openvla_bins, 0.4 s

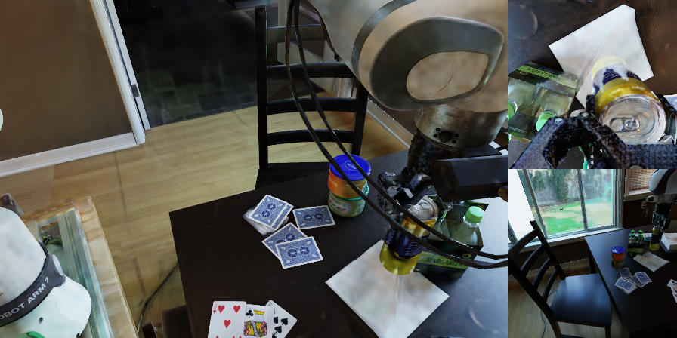R 243 78 518, 3 75 66, -99 11 -8, 59. Camera 623, -4 -75 -66

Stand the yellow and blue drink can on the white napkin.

129 152 149 128 135 134 55
